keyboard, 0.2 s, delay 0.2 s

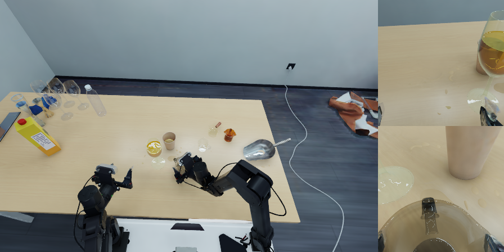R -33 843 417, -64 41 65, 71 -1 70, 86. L -287 714 332, 19 22 96, 98 -1 -19, 86. Camera 872, 1 78 62, 100 -1 0

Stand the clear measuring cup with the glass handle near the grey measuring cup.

R> d13 r19 s12
